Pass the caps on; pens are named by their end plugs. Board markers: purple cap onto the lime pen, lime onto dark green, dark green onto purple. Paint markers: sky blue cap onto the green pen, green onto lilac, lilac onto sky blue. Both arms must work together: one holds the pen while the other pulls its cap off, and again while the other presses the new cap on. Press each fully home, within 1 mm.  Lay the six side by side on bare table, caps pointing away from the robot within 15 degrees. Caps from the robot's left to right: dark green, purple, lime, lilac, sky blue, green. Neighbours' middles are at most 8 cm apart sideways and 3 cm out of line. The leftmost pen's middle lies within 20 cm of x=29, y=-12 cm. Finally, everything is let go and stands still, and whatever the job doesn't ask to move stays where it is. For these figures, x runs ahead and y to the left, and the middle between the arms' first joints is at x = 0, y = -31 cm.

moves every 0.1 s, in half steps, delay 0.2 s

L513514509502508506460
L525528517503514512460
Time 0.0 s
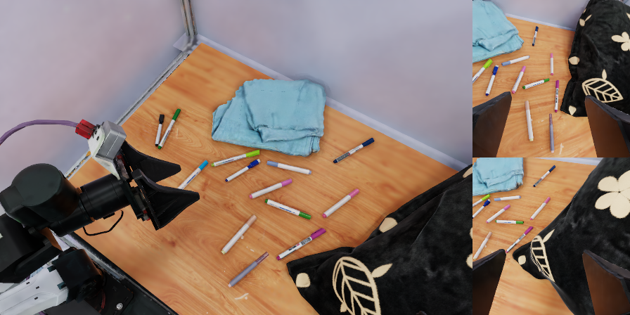C564 R571610243519536591596514474088 L480620299586513550549451428088

L557562542509534525468
L583584556515552535500
L607594567524572542500
L619584569531584542500
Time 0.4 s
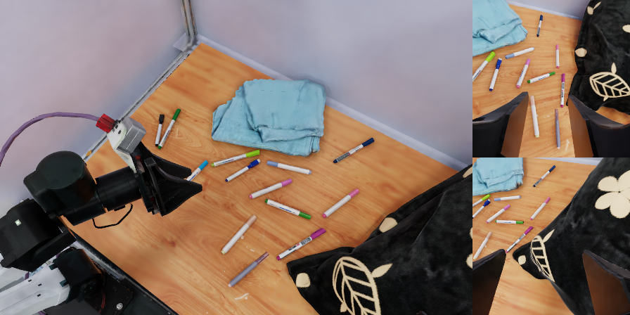C564 R571610243519536591596514474088 L484629303586525545551453428048

L626554572546594535500
L624538576553600531500
L617544573555602531500
L606560563552602538500
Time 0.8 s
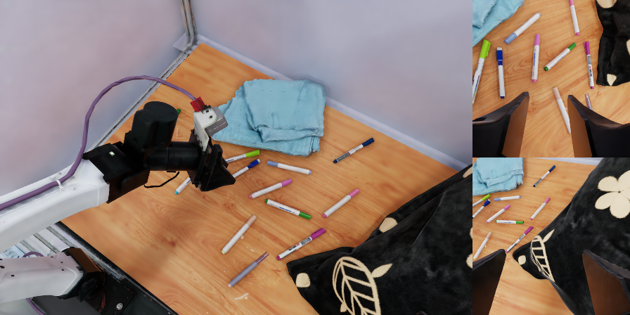C564 R571610243519536591596514474088 L502652316585550516535467412047

L591576542543594539500
L578582526538586538500
L551580510524564527500
L533578503515544519500
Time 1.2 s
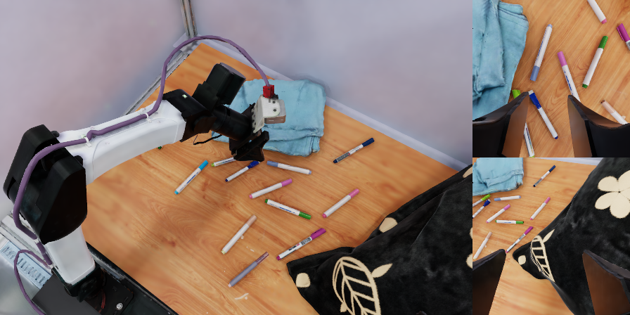C564 R571610243519536591596514474088 L520663331576564495499493400047

L514556496507526512500
L512532497505518504500
L514504496506512498500
L516488495504510495500
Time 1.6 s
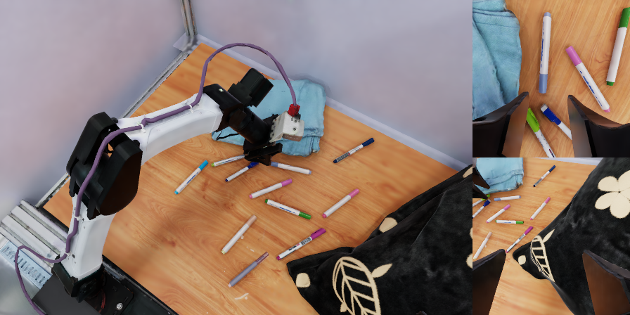C564 R571610243519536591596514474088 L525677333566573484480497402047

L516484495504508495500
L515484493504508495500
L515484493504508495500
L515482493504508495500
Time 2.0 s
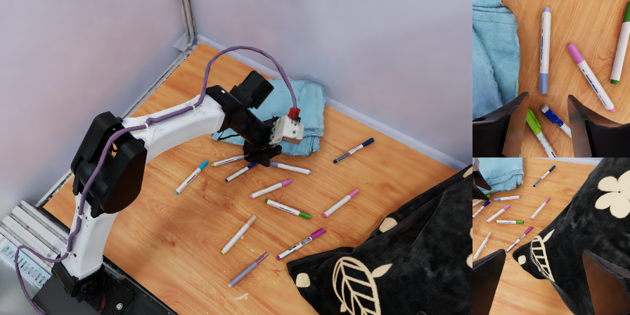C564 R571610243519536591596514474088 L524679333565574484479498402047

L513484494502506496500
L508488495
L501494494
L498500494
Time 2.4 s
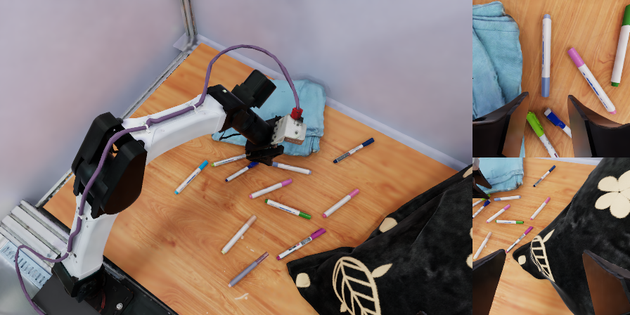C564 R571610243519536591596514474088 L526677333566573484476501403047

L497500495
hold
hold
hold
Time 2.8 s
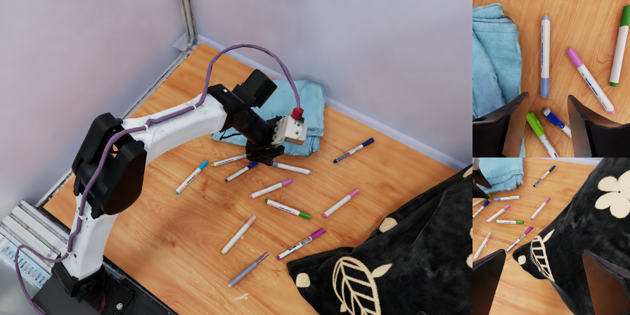C564 R571610243519536591596514474088 L526677333566574484476500403047

hold
hold
hold
hold
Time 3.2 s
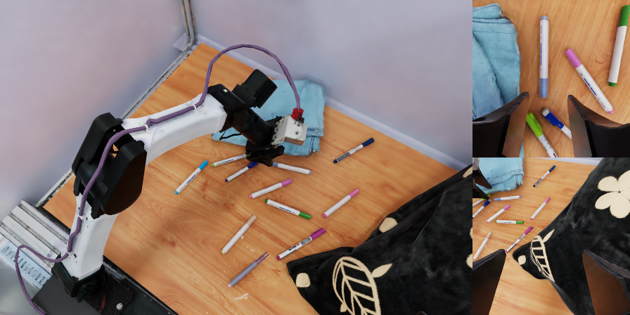C564 R571610243519536591596514474088 L526677333566573483475500403047

hold
L502516506500500500481
L502532511500500500481
L502554515500502500486
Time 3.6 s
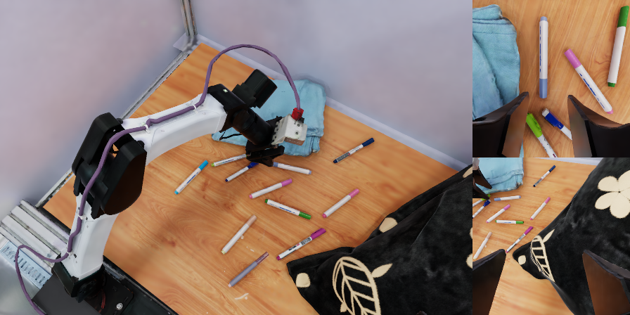C564 R571610243519536591596514474088 L526677332566573483475499403045

L504572521
L503574519
L502566515
L499548513
